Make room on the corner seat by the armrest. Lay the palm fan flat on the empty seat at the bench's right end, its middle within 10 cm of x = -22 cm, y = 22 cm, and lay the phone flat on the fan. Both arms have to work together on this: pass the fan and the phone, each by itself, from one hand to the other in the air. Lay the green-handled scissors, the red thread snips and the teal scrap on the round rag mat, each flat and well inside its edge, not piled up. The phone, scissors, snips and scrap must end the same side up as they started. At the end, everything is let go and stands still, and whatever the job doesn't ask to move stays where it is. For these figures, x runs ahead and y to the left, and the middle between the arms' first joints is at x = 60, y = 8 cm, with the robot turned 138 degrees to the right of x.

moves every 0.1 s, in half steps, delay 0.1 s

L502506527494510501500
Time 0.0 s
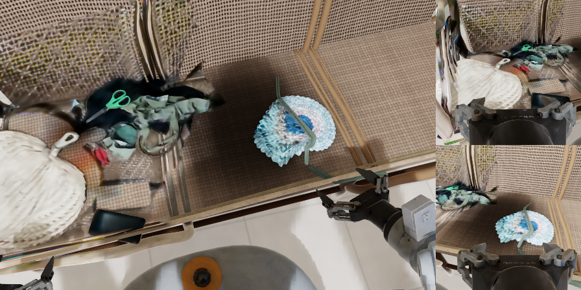C566 R563710325461559571588501548102e589667181 L407709286503558581600499497102e454675151

L507510551488518500500
L508508568488522502500e310480517
L508510568488522502500e256408509
L510524558481526503500
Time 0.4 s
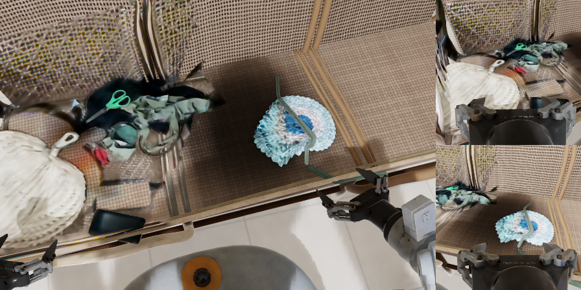C566 R563710325461559571588501548102e589667181 L408709297511563577599499486102e430673155

L508528556481526505500
L503520561483522506500e337416594
L503520561485522506500e359416607
L497520560485524508460
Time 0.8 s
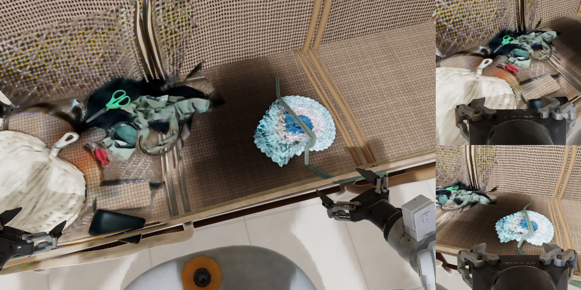C566 R563710325461559571588501548102e589667181 L410713309522572566595498470102e391655168

L493522562485522508460
L489520565487522508460
L485522564487522508476e451472614
L483522564487522508488e468492609
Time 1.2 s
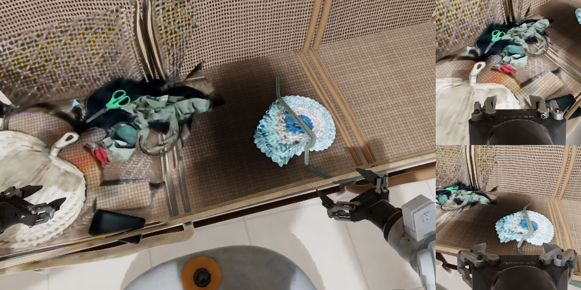C566 R563710325461559571588501548102e589667181 L411717321529579554589499454058e373643191

L480522568486522510495
L476524571486524512500e480492622
L473526575486526512500e488500624
L467528574486524512500e499510619
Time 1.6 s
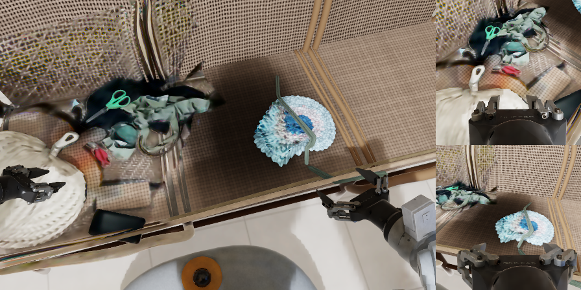C566 R563710325461559571588501548102e589667181 L409722331532585542581499441050e369642211

L465522572488520510500
L467526560490518511500
L469526560490518511500
L479516535493510505500
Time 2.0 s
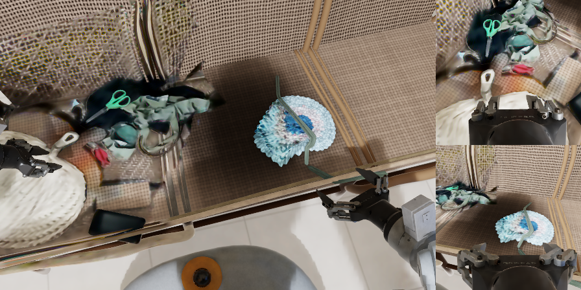C566 R563710325461559571588501548102e589667181 L403727344531590530570499429050e370645231

L481512534495508505500
L477516531495512507500
L486516538495514505500
L487510522497506504500
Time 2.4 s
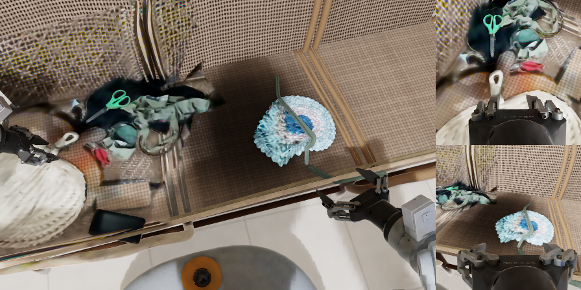C566 R563710325461559571588501548102e589667181 L400731351529593523563499422050e373646243

L488508516497504504500
L490508517497506504500e508488529
L493506519497506504500e509488534
L490506515497504504500
